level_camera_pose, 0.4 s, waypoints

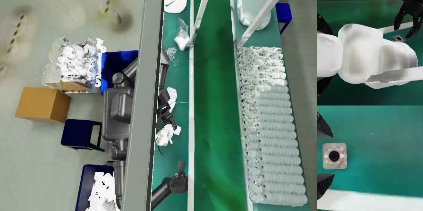R 155 1339 -179, 0 100 -1, 100 0 -3, 61. L 104 1253 179, 37 68 -63, -64 68 36, 62. Camera 1792, 0 96 28, 100 0 0
R539835205500600499600500497061 L526813295537568437436568536062

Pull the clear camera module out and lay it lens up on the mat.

R539834206500600500600500497062 L518816303526560424414550510021
